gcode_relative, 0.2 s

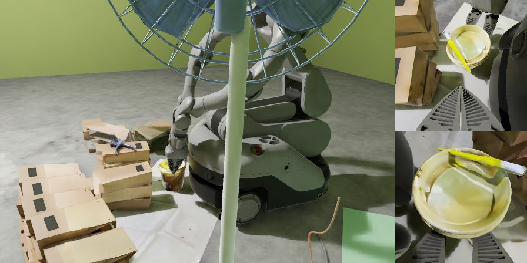R 353 -265 55, 25 38 -89, 84 -54 0, 61. L 421 -76 168, 3 -37 -93, -99 9 -7, 0. Camera 834 1425 936, -32 -88 -34, -94 34 0

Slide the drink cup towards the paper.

T1 G91 G1 X3.1 Y3.7 Z0.4 A0.0 B0.0 C1.2 S61.8
T2 G91 G1 X-1.4 Y-1.5 Z-3.4
